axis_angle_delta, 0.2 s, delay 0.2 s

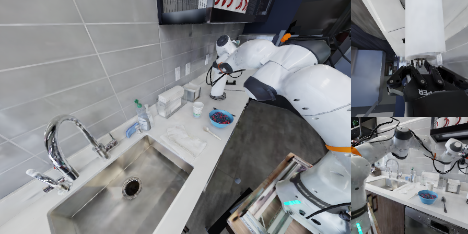R 803 -393 339, 36 -77 -53, 91 43 0, 42. Camera 158 511 596, 66 -38 -65, -52 -85 -3

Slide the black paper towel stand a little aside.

position: 0.1 0.2 0.0; rotation: 0.33 -0.33 0.88 0.2; gripper: 3.8
